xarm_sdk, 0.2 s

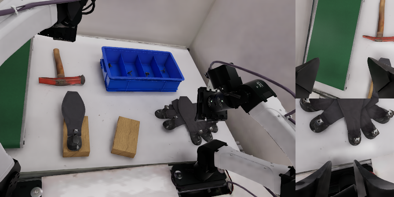R 137 -302 160, 50 -18 -84, -17 -98 11, 40. L 324 215 308, 76 32 -57, 19 -94 -27, 87. Camera -267 192 715, 61 -39 -69, -25 -92 30
right.set_servo_cartesian([137.1, -301.8, 160.0, 172.5, -31.6, -5.8])
right.set_gripper_position(388)
left.set_servo_cartesian([323.6, 215.1, 308.0, -154.6, -50.9, -8.6])
left.set_gripper_position(850)

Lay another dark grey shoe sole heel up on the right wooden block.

right.set_servo_cartesian([144.5, -321.6, 152.3, 172.0, -32.9, 2.1])
right.set_gripper_position(395)
left.set_servo_cartesian([323.6, 215.2, 308.1, -154.6, -50.9, -8.6])
